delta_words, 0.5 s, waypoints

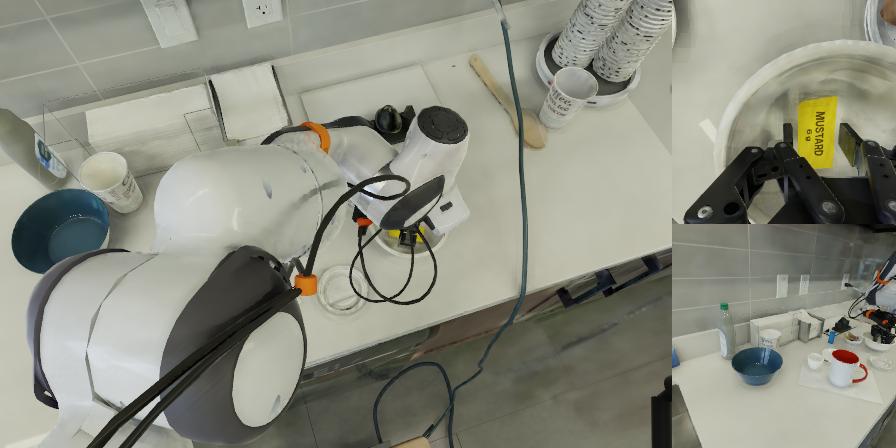R 141 833 375, 0 100 0, 21 0 98, 43. Camera 846, 0 91 42, 100 0 0

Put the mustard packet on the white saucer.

R left 1 up 3 tipaway 0 close 23
